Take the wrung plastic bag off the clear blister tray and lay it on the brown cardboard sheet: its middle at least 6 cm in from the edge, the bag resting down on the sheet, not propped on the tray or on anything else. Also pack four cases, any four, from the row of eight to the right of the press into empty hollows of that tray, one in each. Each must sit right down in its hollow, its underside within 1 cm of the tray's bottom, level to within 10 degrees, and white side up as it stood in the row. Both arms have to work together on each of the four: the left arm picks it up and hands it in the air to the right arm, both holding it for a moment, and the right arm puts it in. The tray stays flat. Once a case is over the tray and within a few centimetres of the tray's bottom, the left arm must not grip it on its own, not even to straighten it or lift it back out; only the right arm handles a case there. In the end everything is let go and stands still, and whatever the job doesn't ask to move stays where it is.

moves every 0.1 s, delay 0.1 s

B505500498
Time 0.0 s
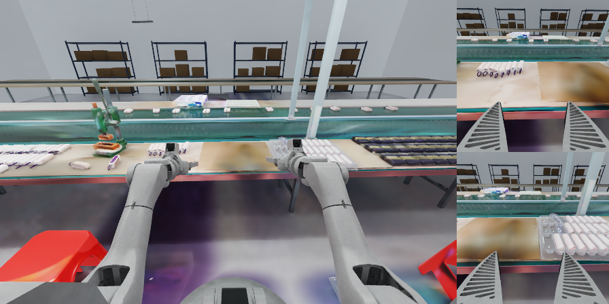C527 R561605446502542591600499498119e551588288 L447611443498545589600500502119e437588288 E500527

B510501499
B515501500
B518501500
B520502500
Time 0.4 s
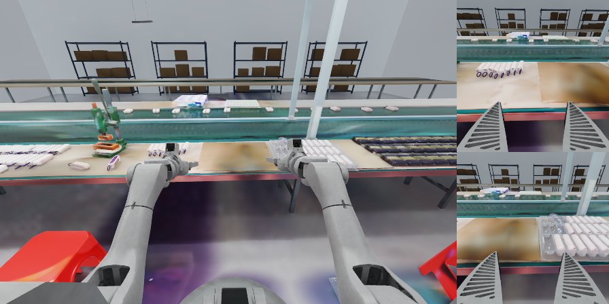C527 R561605447502542591600499498119e551588289 L447611443498545589600500502119e437588288 E500527

B521502500
B521503500
B521503500
B521504500
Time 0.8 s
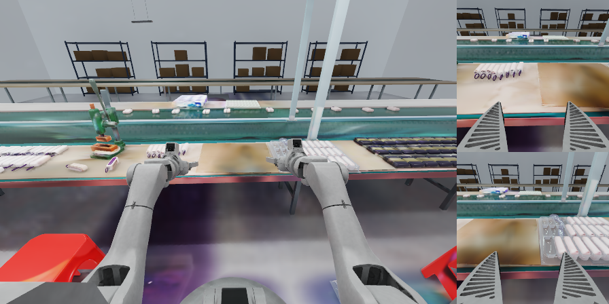C528 R562610444501542591600499499119e553593286 L448616441498545589600500502119e439593285 E500527

B521504500
B521504500
B521503500
B521503500
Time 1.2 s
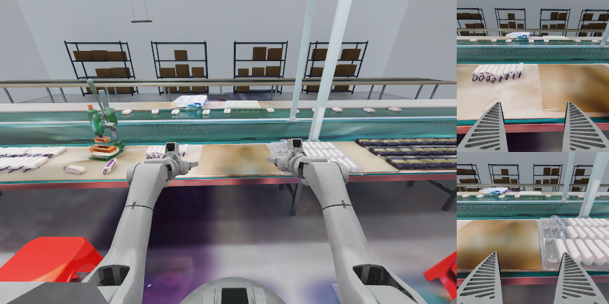C526 R563604447501542591600499499119e554587288 L449609443498545589600500502119e440587287 E500527

B521503500
B521504500
B521504500
B520504500
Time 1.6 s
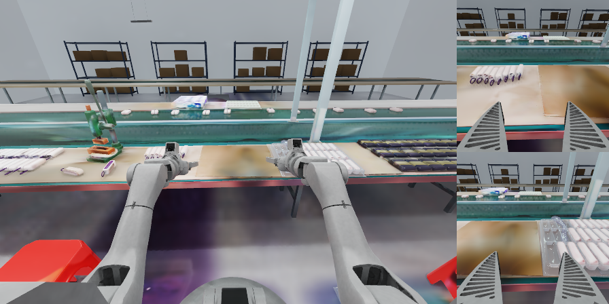C528 R561611444502542591600499499119e552594286 L447616440498545589600500502119e438594285 E500527

B520504500
B520504500
B521504500
B521503500
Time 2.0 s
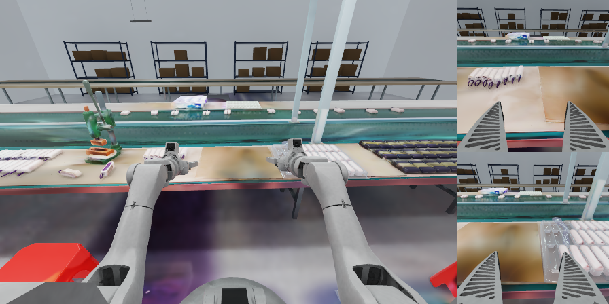C527 R561610445501542591600499499119e552593287 L447615442498545589600500502119e437593286 E500527

B521503500
B521503500
B521504500
B521504500
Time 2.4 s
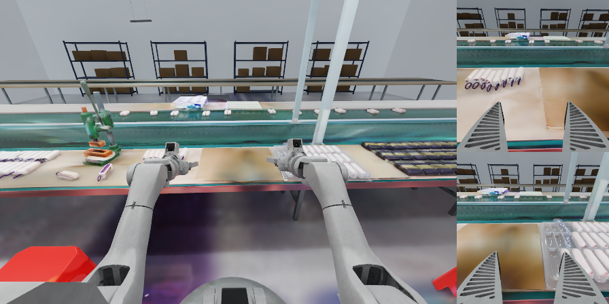C527 R559608446501542591600499499119e550591288 L445614442498545589600500502119e436591287 E500527

B521504500
B521504500
B521504500
B521503500
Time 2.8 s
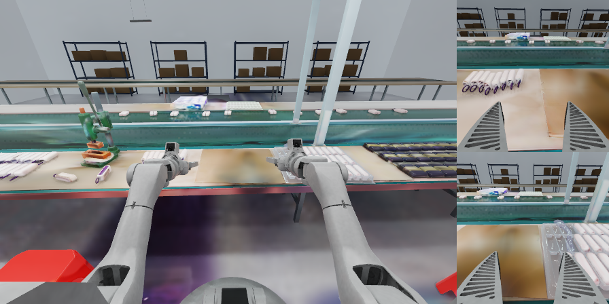C527 R562610446501542591600499499119e553593287 L448615442498545589600500502119e438593287 E500527

B521503500
B521503500
B520504500
B520504500
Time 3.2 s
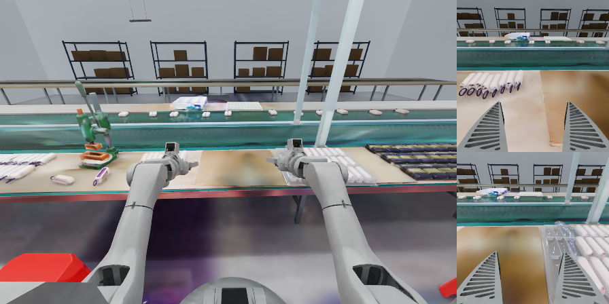C527 R563608443502542591600499498119e553591285 L449613440499545589600500501119e438591285 E500527

B520504500
B521504500
B521504500
B521503500
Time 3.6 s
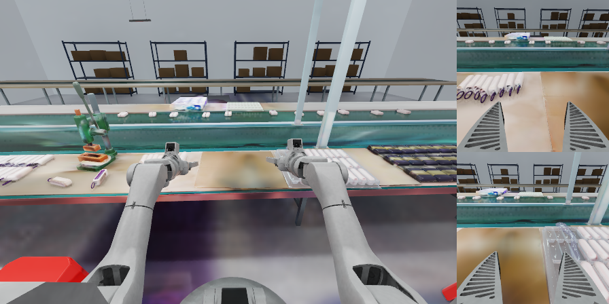C527 R561610445502542591600499498119e550593287 L446615442499545589600500501119e436592287 E500527

B521503500
B521503500
B521504500
B521504500
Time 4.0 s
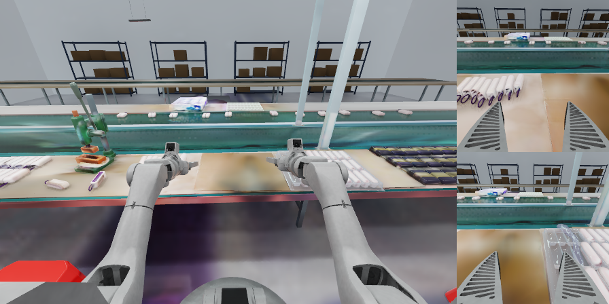C528 R560609448501542591600499499119e552592290 L446614444498545589600500503119e438592288 E500527

B521504500
B521504500
B521504500
B521504500
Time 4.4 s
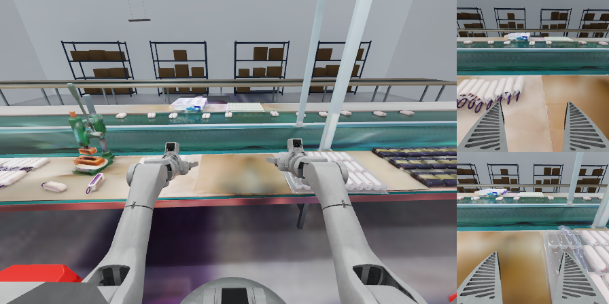C527 R561610444501542591600499500119e554593286 L447616439497545589600500503119e439593284 E500527

B521503500
B521503500
B520503500
B520504500
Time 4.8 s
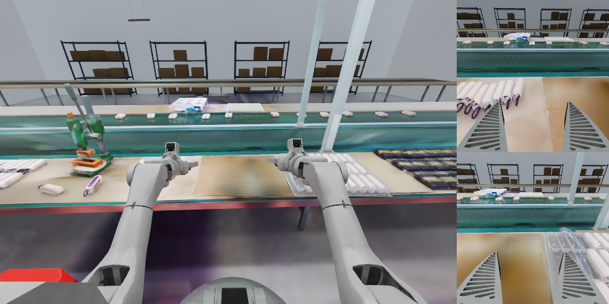C527 R562605448502542591600499499119e552588290 L448610444498545589600500502119e438588289 E500527

B520504500
B521504500
B521504500
B521504500
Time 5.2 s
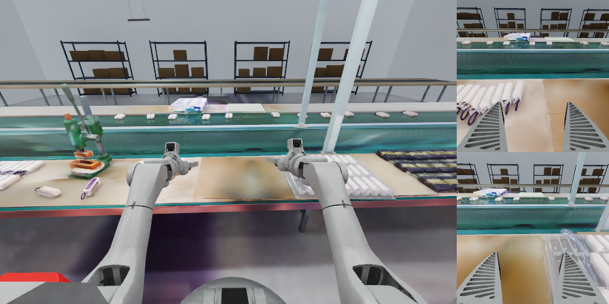C527 R561609448502542591600499498119e551592289 L447615444498545589600500501119e437592289 E500527

B521503500
B521503500
B521503500
B521504500
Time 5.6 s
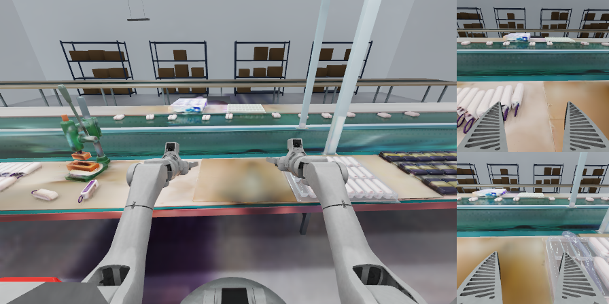C527 R562608446501542591600499499119e553591288 L448613442498545589600500502119e439591287 E500527

B521504500
B521504500
B521504500
B521504500
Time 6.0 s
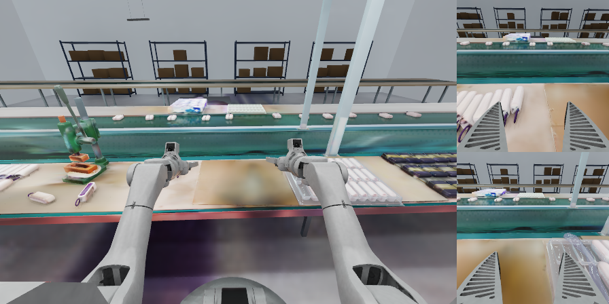C527 R560604444501542591600499499119e551587286 L446609440498545589600500502119e437587284 E500527

B521503500
B520503500
B520503500
B520504500
